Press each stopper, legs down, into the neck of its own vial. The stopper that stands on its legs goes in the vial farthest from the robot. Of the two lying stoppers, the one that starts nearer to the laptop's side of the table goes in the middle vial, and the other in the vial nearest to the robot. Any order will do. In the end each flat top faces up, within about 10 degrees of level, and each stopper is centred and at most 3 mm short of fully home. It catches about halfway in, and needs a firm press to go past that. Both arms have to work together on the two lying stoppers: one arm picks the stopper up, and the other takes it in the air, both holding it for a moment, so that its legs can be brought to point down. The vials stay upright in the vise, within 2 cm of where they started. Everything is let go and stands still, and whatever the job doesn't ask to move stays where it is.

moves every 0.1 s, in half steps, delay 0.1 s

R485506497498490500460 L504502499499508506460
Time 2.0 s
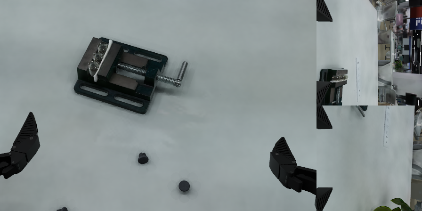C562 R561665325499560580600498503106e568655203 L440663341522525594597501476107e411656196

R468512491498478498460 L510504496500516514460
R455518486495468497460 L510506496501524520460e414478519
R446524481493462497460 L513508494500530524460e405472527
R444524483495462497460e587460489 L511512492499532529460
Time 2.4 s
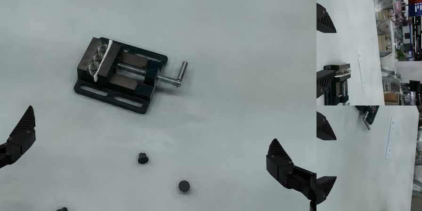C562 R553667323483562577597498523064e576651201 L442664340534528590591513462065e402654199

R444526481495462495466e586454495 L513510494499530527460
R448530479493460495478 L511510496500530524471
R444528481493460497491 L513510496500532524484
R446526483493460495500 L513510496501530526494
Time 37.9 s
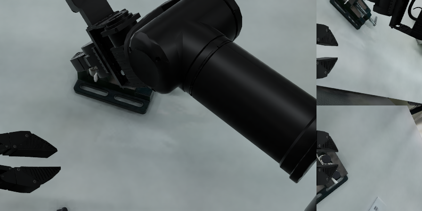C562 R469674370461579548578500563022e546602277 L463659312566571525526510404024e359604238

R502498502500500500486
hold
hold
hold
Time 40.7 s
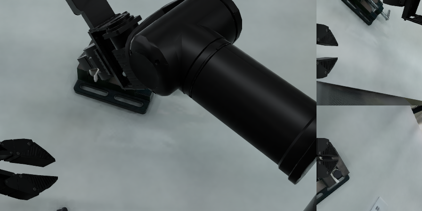C562 R470674369462579547577500563005e548603277 L460667309551584518520509402024e365611246

R528450461503502504533 L503528485495510527500
R529468454503500504526 L502524487494508523500
R530470452503500504511 L502524486494508523500
R529470444 L498528486494508525500
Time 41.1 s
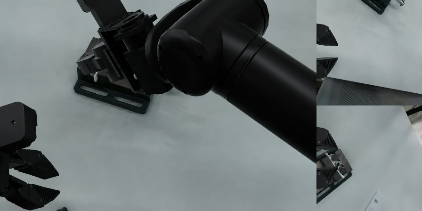C562 R476665361461577550578499562037e561603275 L460673307535593511513507401024e372614256

R532472450503502504500 L500528486494508523500
R530470450 L496528489494508523500
R533470445503500504500 L494530489493508528500
R530470452 L494528489494506525500
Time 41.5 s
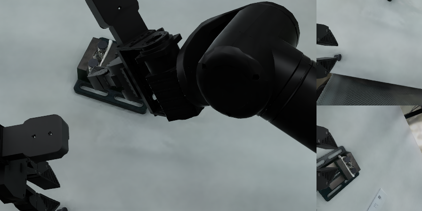C562 R482658351460576552579499561038e573605270 L459679304519598505507504400024e379612266

R532472450503502504500 L496528489494506525500
R533468445 L492532489494506525500
R532470450 L494528491494508525500
R532470452503500504500 L490512504499502516500
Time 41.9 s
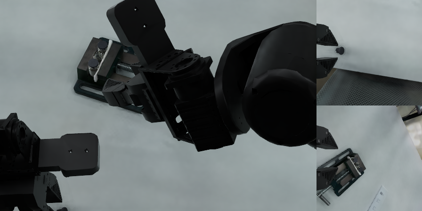C562 R489652341460574553580500561038e583606265 L458686299502600498502498400024e387607275

R533468447505502503500e546510463 L495496515503500506500
R532472452e541510466 L495498507
R526474453
R527476459502502502500
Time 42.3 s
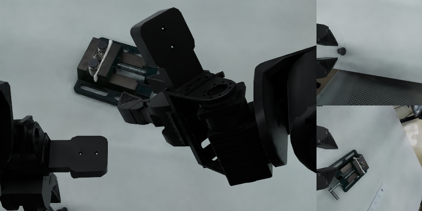C562 R495646332459573555580500560038e591607259 L458685301500600500502500400024e390602279

R524480465
R517484471
R515486479500500502500 Le501480506
R511488484 Le501476506
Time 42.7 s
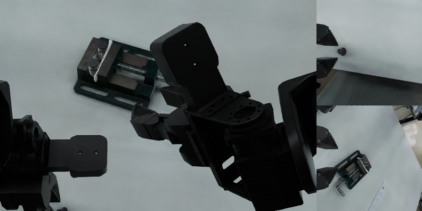C562 R499642326459572556580499559038e596605255 L458686300500600499501499400024e389601279

R507492484500502502500 L499496508
R506494487
R506496487 L501502496
R508494488
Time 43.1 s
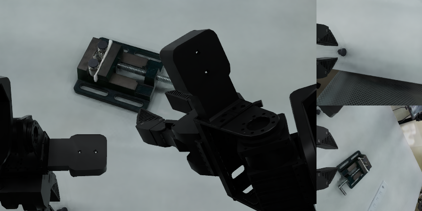C562 R501640323459571557581500559038e599605253 L457686301500600499502499400024e390599279

R506492489500500502500 Le503474506
R505494493 Le503472508
R501500496 L499498508
R499502496 L502500498
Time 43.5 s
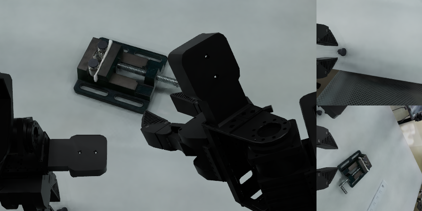C562 R502639322459571557581500559038e600604252 L458685302500600500501500400024e390597280

L501502496
L500500498
hold
hold
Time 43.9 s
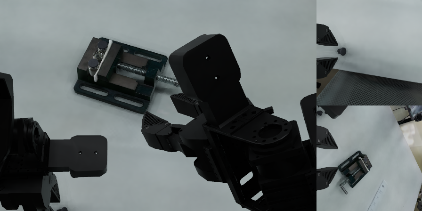C562 R502639322459571557581500559038e600604251 L458685301500600500502500400024e390596280

hold
hold
hold
L500512500500504500500
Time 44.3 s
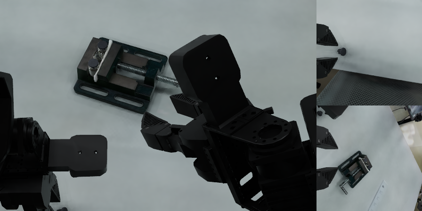C562 R502639322458571557581500559038e600604251 L458685301500600500502500400024e390596280

L498522500500506500500
L496528499500506500500
L496528499
L495526497e503490504
